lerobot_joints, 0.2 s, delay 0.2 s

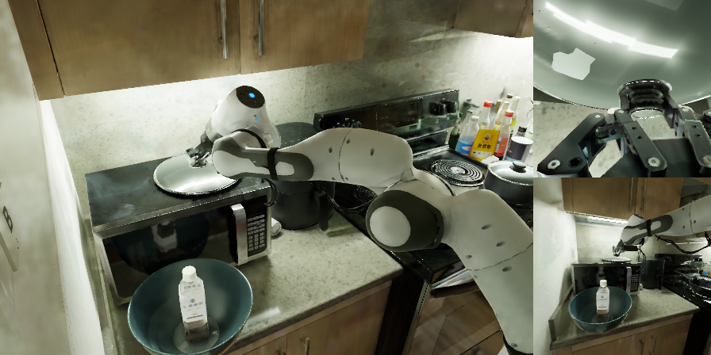R joints -1 52 14 -50 -15 144 7, 933 104 326, 69 8 -72, -11 99 0, 41. Camera 45 566 827, 67 -55 -50, -63 -77 0
{"j1.pos": -1.1, "j2.pos": 51.5, "j3.pos": 14.2, "j4.pos": -49.7, "j5.pos": -15.4, "j6.pos": 144.3, "j7.pos": 7.1, "grip.pos": 46}

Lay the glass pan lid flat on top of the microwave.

{"j1.pos": -1.7, "j2.pos": 50.4, "j3.pos": 14.5, "j4.pos": -51.7, "j5.pos": -15.4, "j6.pos": 144.6, "j7.pos": 7.1, "grip.pos": 74}
